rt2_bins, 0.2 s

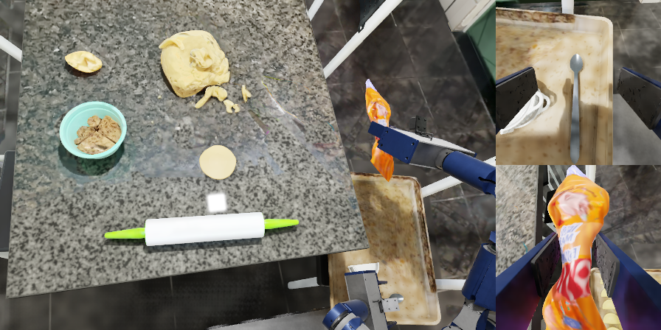R 583 -214 35, 69 12 -71, -13 -95 -28, 36. L 220 -236 -198, -2 -70 -71, -100 4 0, 85. Camera 290 222 695, 34 -18 -92, -15 -98 13

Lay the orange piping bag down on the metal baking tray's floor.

0 127 116 118 121 126 122 154 128 128 128 128 128 128 0
